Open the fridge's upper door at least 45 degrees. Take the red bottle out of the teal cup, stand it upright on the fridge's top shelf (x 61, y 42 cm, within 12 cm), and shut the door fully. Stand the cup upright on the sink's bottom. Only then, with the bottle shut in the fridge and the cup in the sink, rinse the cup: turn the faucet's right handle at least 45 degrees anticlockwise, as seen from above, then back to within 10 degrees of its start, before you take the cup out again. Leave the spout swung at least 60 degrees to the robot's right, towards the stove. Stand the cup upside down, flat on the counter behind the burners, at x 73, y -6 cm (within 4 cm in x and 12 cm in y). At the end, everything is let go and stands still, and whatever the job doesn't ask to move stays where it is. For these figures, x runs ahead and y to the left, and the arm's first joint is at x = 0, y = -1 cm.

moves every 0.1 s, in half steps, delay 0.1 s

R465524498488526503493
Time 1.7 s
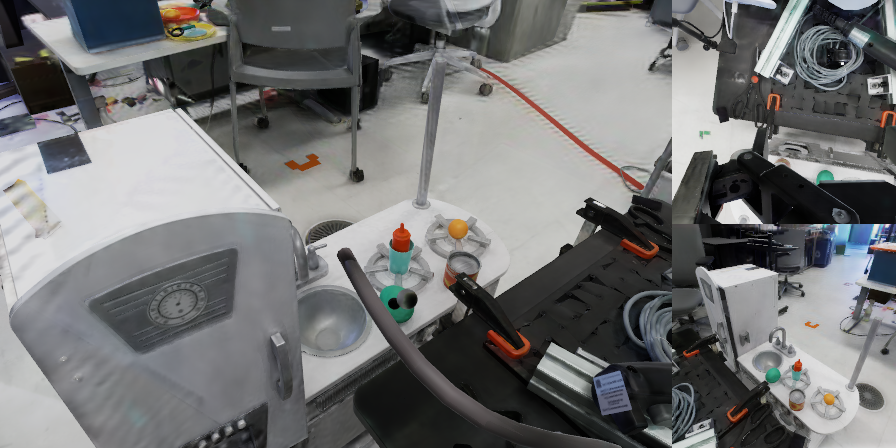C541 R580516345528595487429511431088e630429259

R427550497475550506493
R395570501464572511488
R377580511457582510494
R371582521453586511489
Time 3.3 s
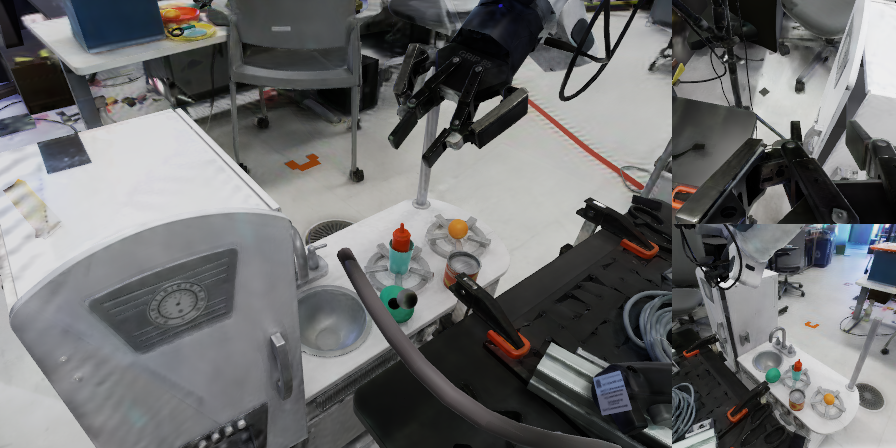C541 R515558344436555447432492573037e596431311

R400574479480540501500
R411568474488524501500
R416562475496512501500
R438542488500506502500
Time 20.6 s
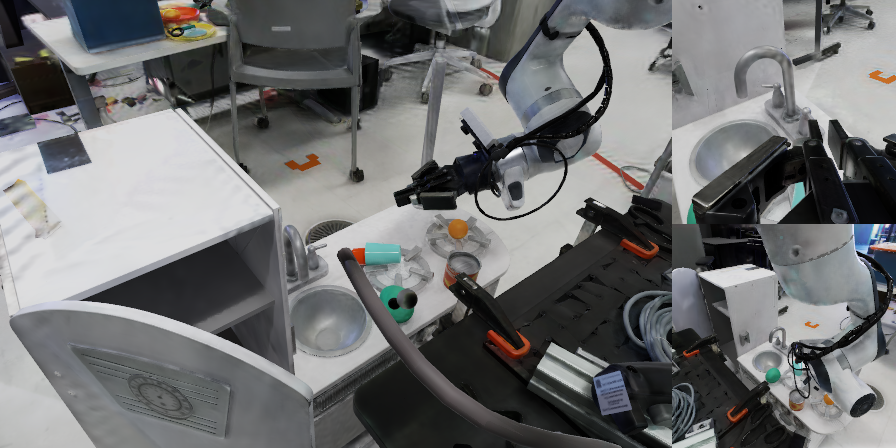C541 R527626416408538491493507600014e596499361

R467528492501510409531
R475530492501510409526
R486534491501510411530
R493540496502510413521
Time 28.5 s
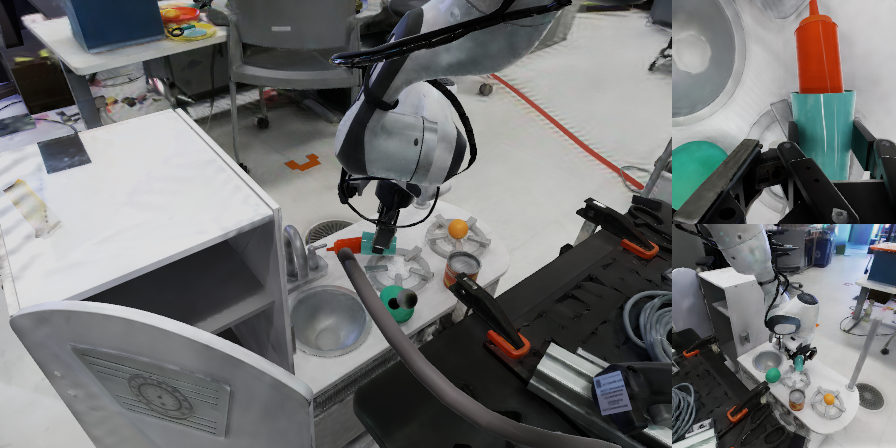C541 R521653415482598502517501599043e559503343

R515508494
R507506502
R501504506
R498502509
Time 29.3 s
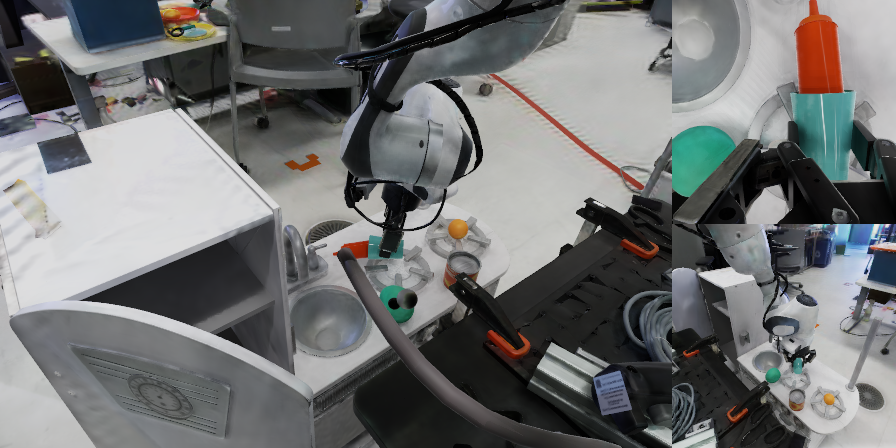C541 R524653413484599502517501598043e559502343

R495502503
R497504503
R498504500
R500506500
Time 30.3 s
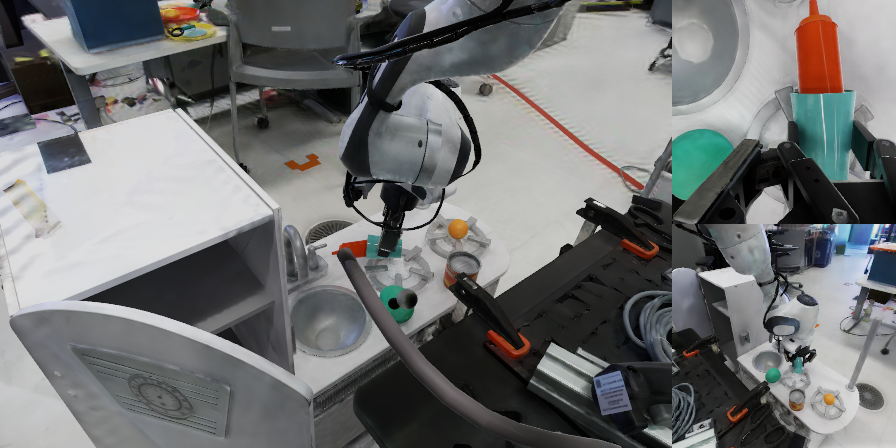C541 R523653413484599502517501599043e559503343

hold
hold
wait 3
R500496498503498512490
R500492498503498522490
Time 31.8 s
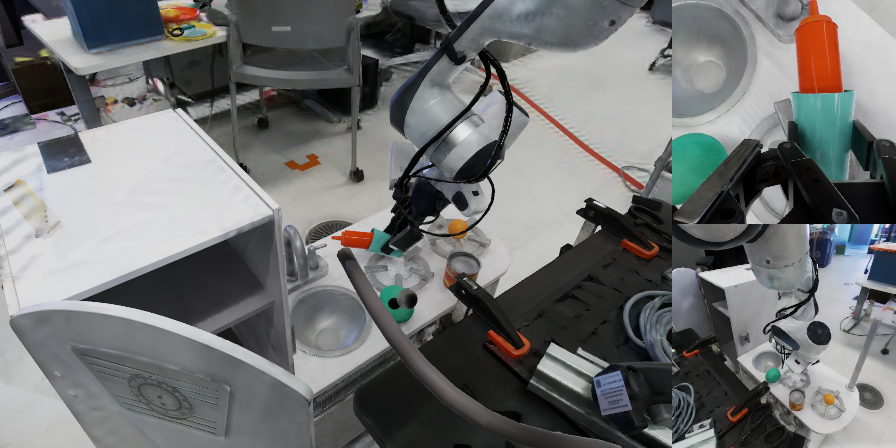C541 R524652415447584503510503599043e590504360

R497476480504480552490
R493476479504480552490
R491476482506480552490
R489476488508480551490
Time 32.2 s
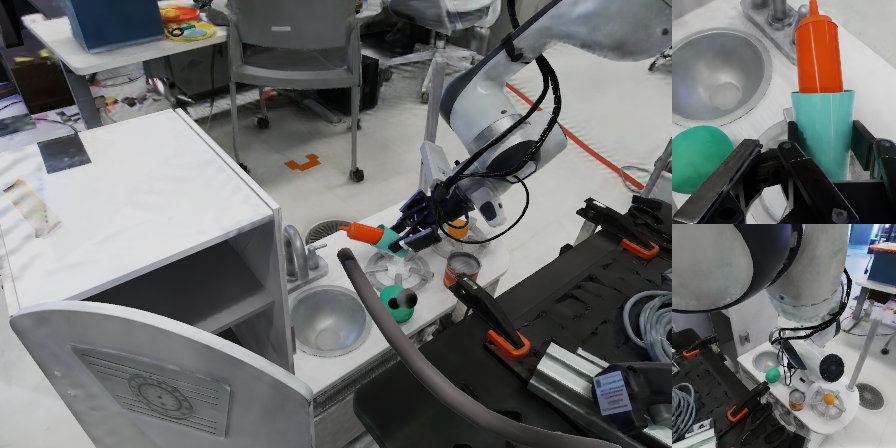C541 R526649413426567498501504600043e608509363

R488484493507484535490
R487490497507490521490
R483494496506494509490
R478494495505494503490
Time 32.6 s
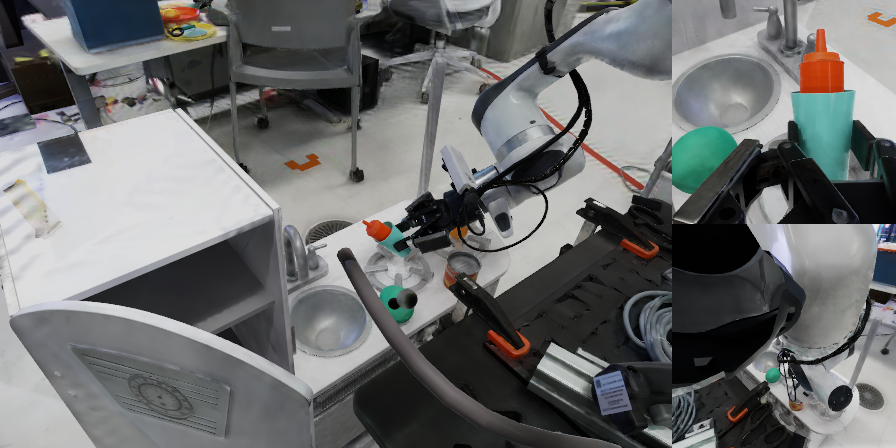C541 R527647412415553495496502600043e617514363

R478492493504494501490
R484494494504494501490
R491498496
R497502497
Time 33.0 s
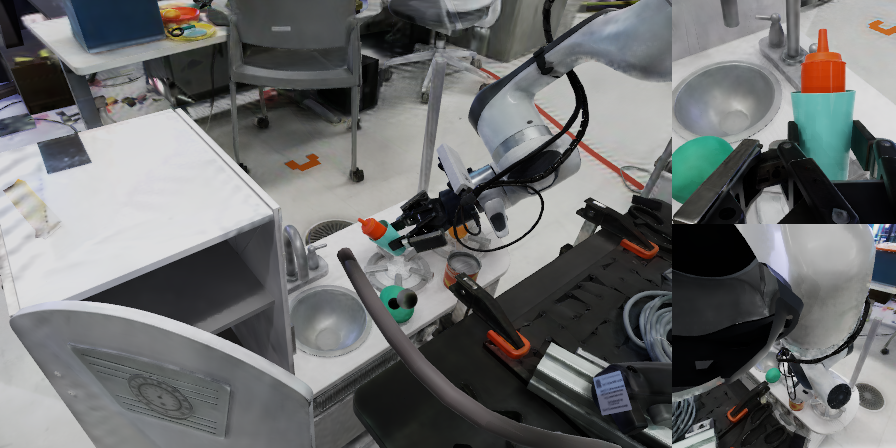C541 R525646412414551494494501600043e617515363

R501504498
R502504500
hold
hold
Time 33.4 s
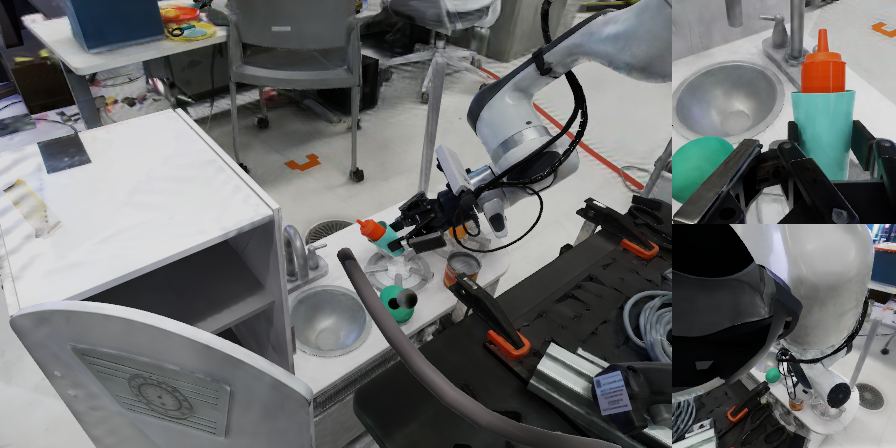C541 R524646411414551494492500600043e617515363

hold
hold
hold
hold
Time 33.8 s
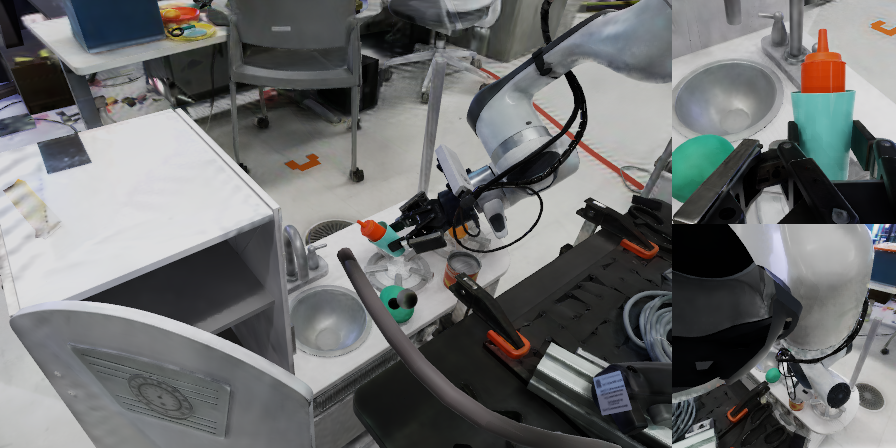C541 R525646412415552494493500600043e616515363

R504502499503488489490
R508504498507478478490
R512506497509468469490
R513506495507462461490
R514502497508460457490
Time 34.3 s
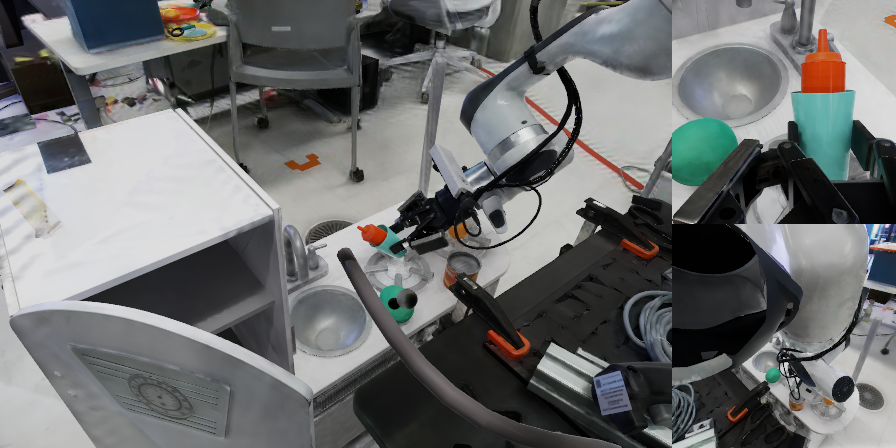C541 R525648411419558488483496598043e613514363

R514496497508460457490
R516494498509460459490
R522494497507462461490
R524494496508464463490
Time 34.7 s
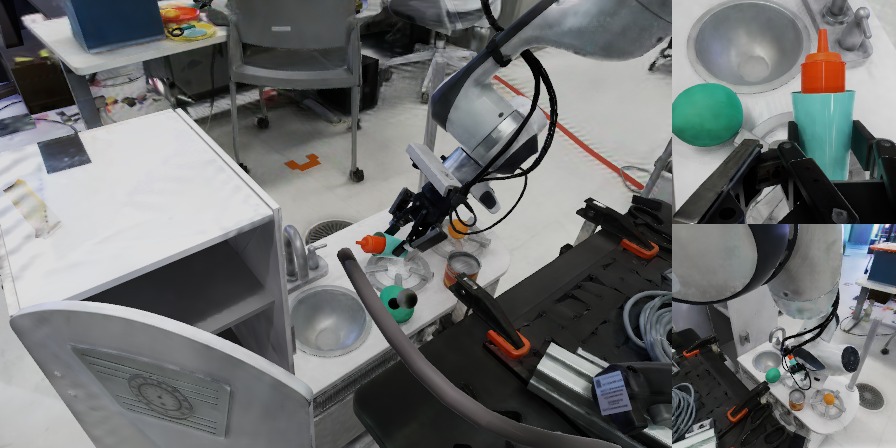C541 R526651411436573479463494593043e601509362

R526496496506466466490
R526498496507468468490
R524498498507468469490
R524500498508468473490
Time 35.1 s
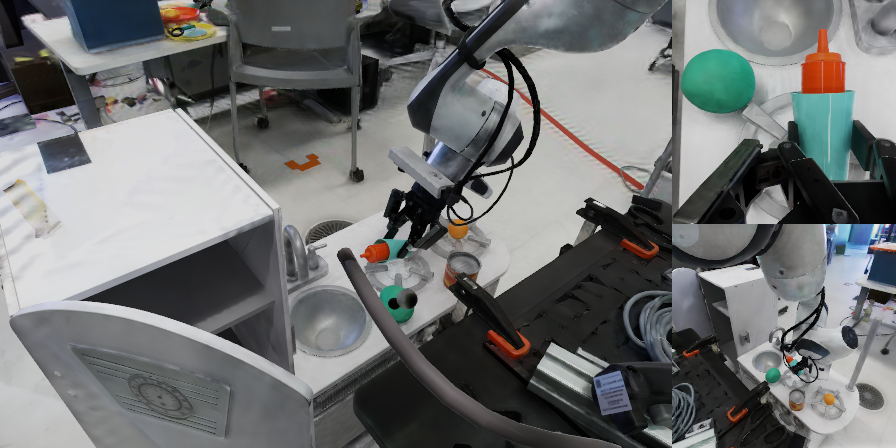C541 R528653411452584474446495584043e591507360

R522502499508470475490
R523502501509470477490
R521504501509470477490
R517500502506480482490
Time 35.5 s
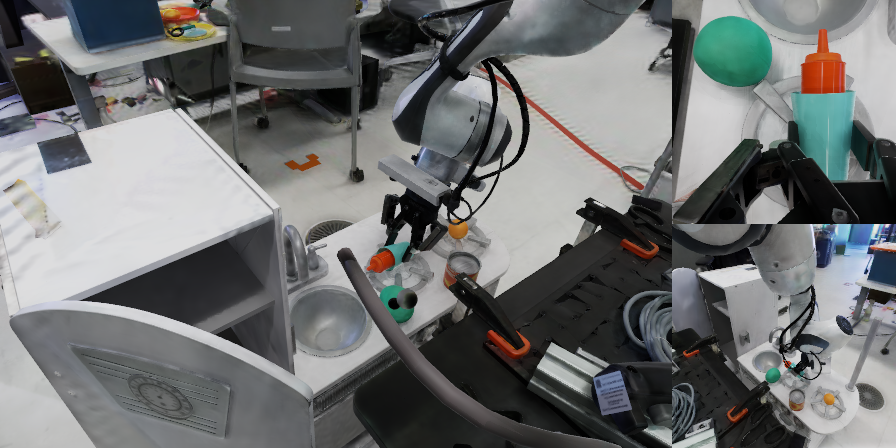C541 R529655410465590473433496574043e585507358

R515496504501488487490
R515494504500496492490
R517492504499498494490
R515492504497500495490
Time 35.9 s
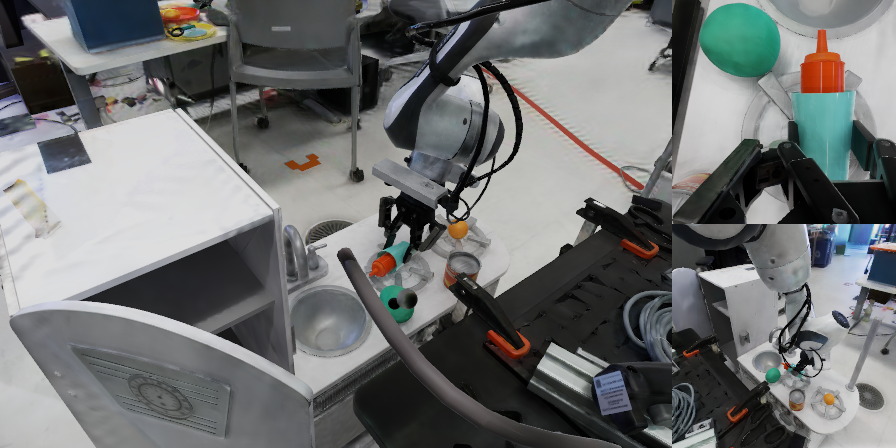C541 R529656410471592473428497569043e582507357

R515492504497500495490
R513492503497500495490
R508494500
R500494498
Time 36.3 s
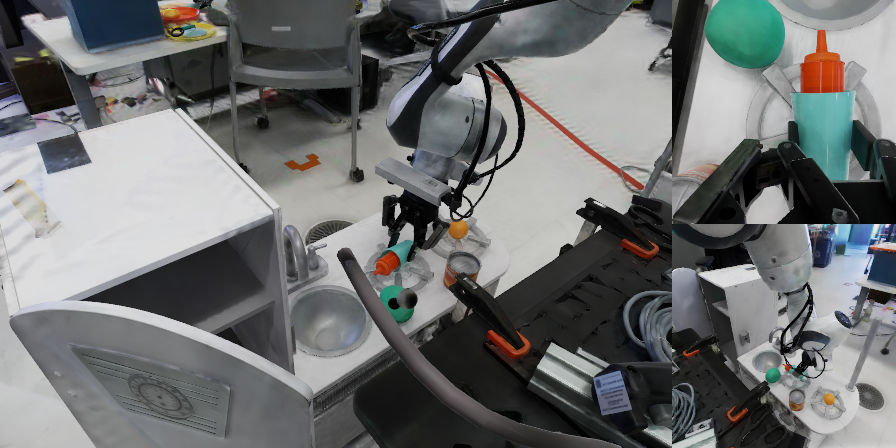C541 R532656411472592473428499569043e582508357

R495494495
R495494497
R498494499
R500494500
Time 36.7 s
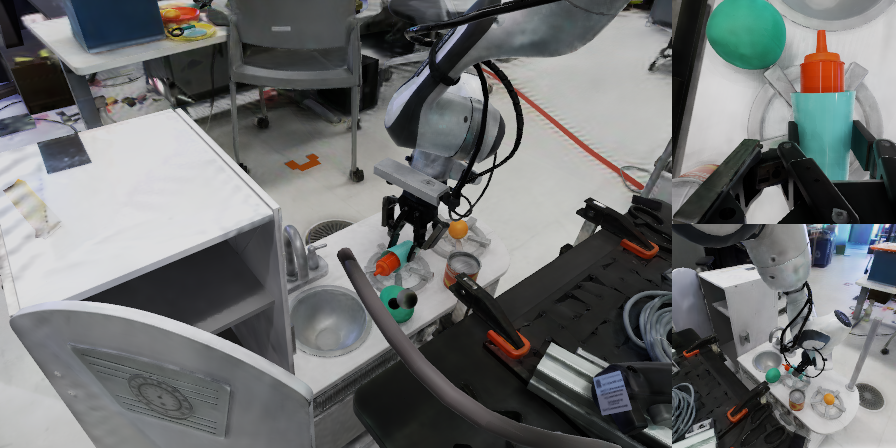C541 R531656410473592472428500569043e581507357

R502494500
R502496500
hold
hold
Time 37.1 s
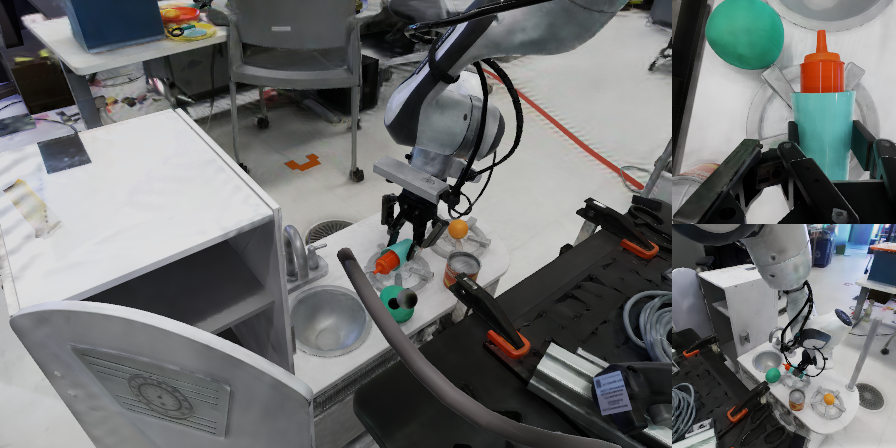C541 R531655411473592472428500569043e581507357

R501500496
R501500496
R501500496
hold
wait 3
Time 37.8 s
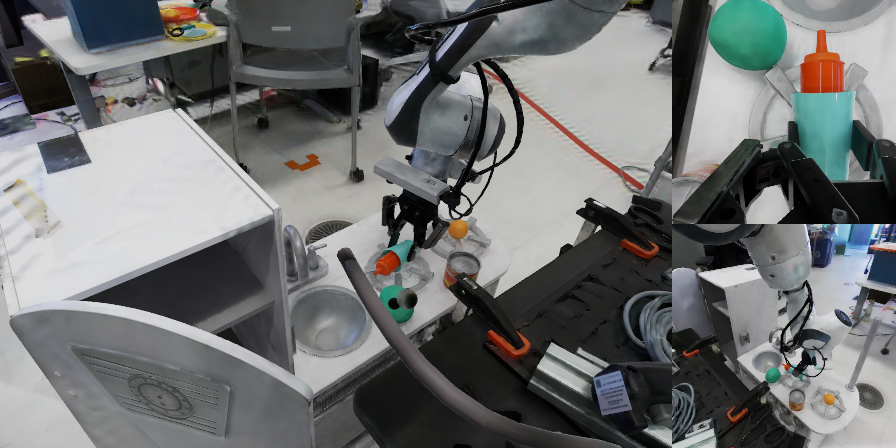C541 R532655410473592472428500569043e581507357

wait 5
R499508502504500499490
R499514504507500496490
R499520504507500496490
R499522502505500497490
R499520502
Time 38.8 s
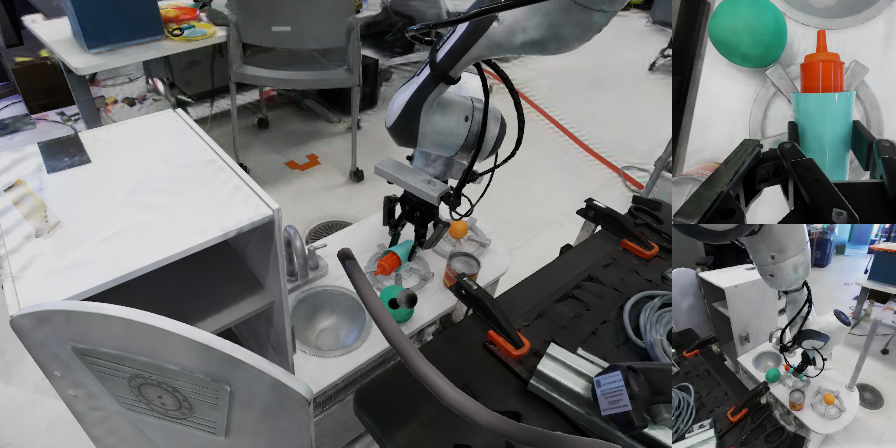C541 R532656410474593473428500569043e581507357

R497520505
R497518505
R498518507
R498518507503500497527
R498518507503500497527
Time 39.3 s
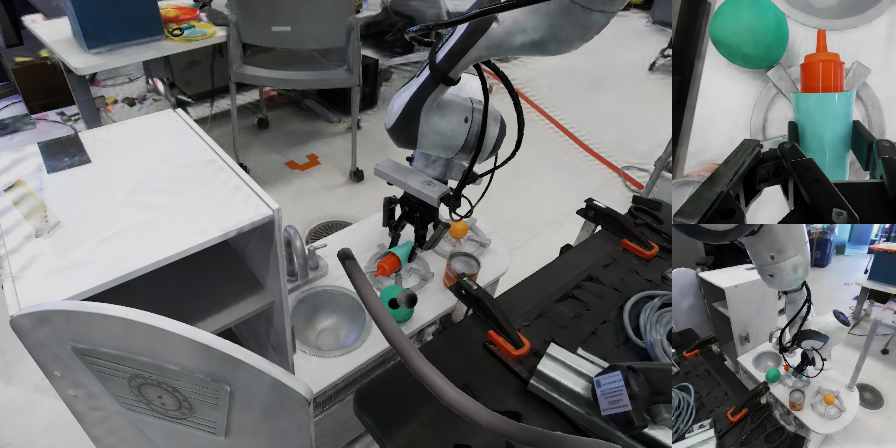C541 R532656410474593473428500569043e581507357

R497518505503500497527
R499514506503500497520
R500512508501500498511
R502506510
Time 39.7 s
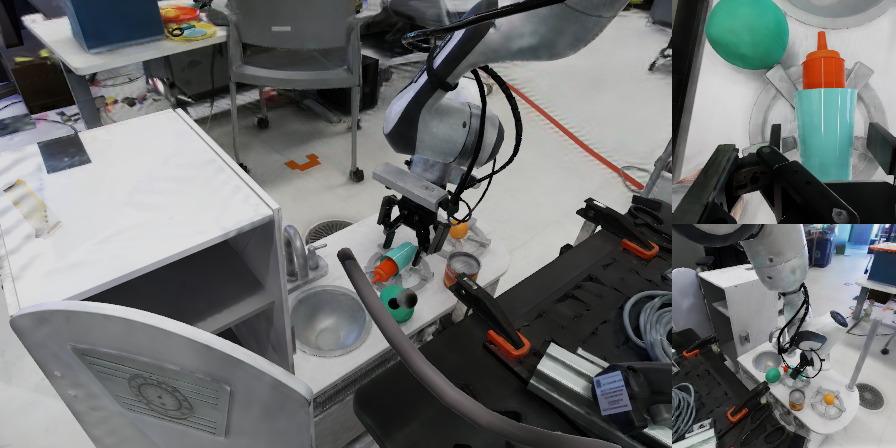C541 R531657410474593474428500569069e580508356

R499502506512500489500
R498498500522500478500
R494494493530500470500
R493490479535498465500
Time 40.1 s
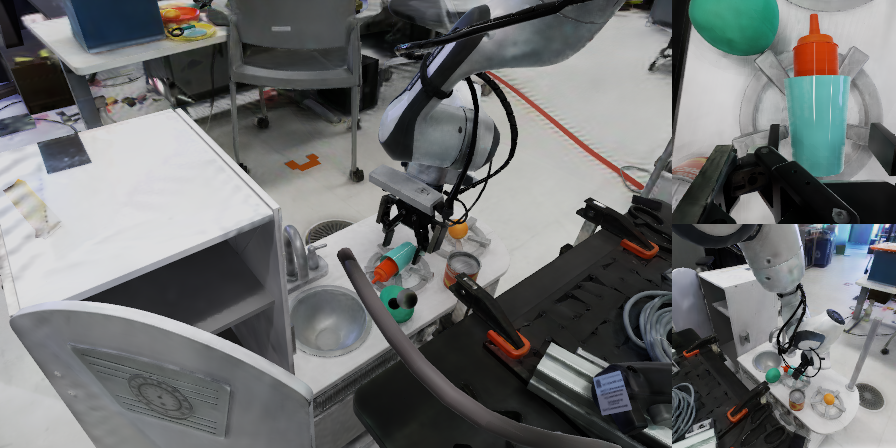C541 R531659413480596481428499570070e576509354

R497482472534498463500
R506474472534500461500
R513470476534502463500
R518468481534502463500
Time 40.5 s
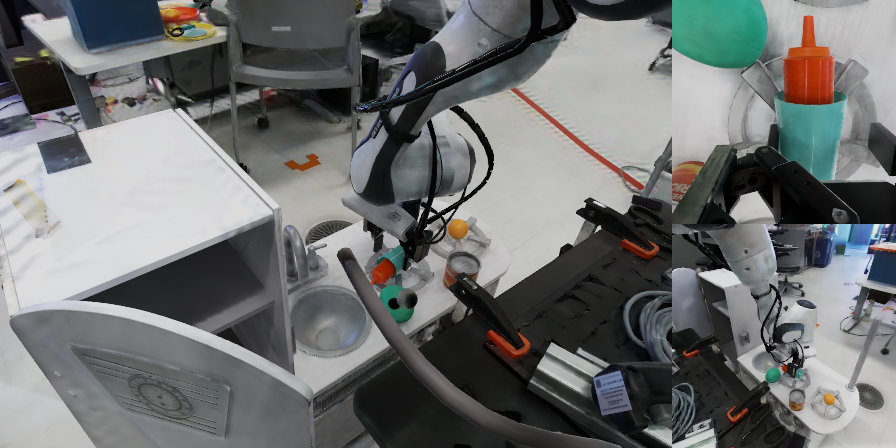C541 R527660411498600500427498569070e561508344

R522470482534502463500
R523476484534504463500
R523482486536504462500
R524490488538502462500
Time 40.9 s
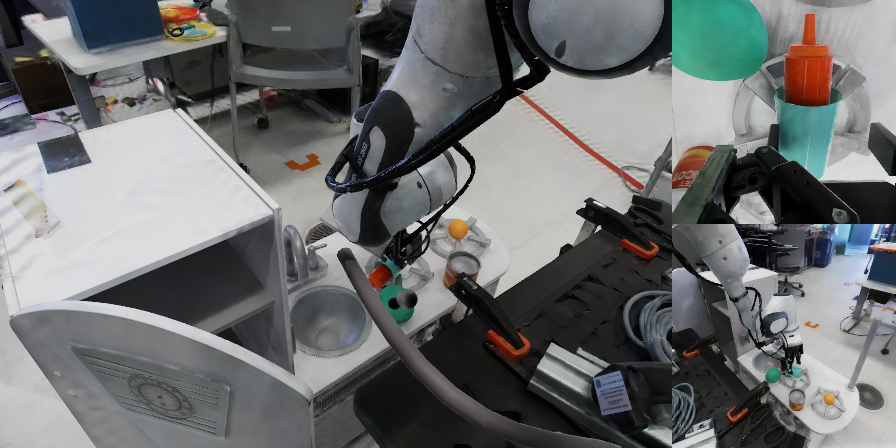C541 R526657409516597518427499569070e547508329

R529496491526502473500
R532500494514502482500
R539500501504504491500
R543496508499506494500
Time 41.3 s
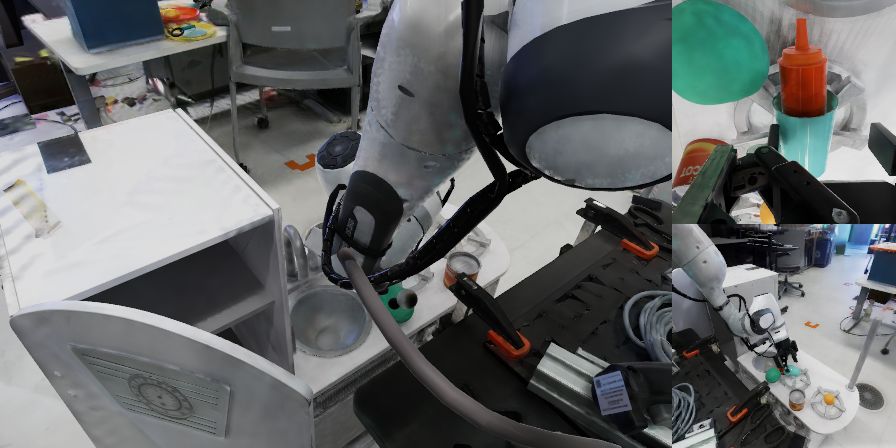C541 R524656407527591533426498568070e539514314

R539494509497506497500
R532496505495506497500
R526498496493504498500
R516498490
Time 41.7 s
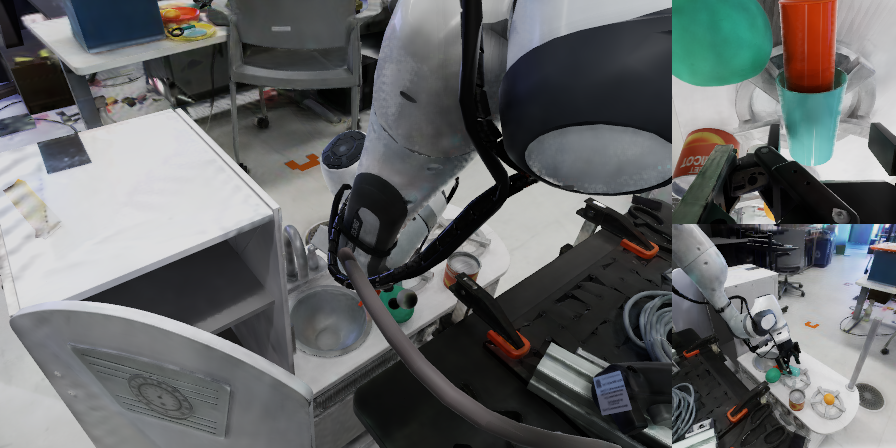C541 R528656410529590533428498569070e539515315

R505496488
R497496486
R493496487
R493496489
